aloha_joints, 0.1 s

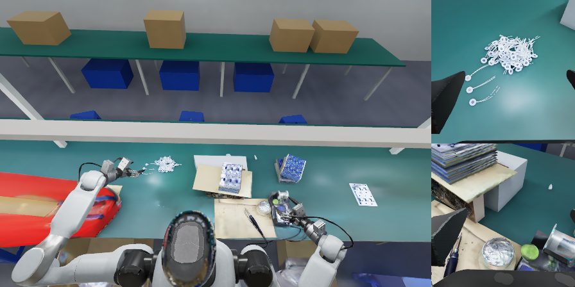R joints -98 61 99 115 27 -27 -77, 319 -437 236, 82 45 -35, 51 -86 7, 98. L joints 95 -3 -64 -100 -67 31 30, 535 405 230, 68 -40 -62, -53 -84 -4, 98. Camera -77 -52 1220, 63 -1 -77, 1 -100 2
[1.650, -0.048, -1.114, -1.746, -1.163, 0.549, 0.521, 1.00, -1.703, 1.072, 1.720, 2.016, 0.472, -0.465, -1.341, 1.00]

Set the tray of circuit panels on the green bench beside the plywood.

[1.693, 0.105, -1.078, -1.738, -1.177, 0.449, 0.613, 1.00, -1.716, 0.873, 1.624, 1.950, 0.491, -0.440, -1.335, 1.00]
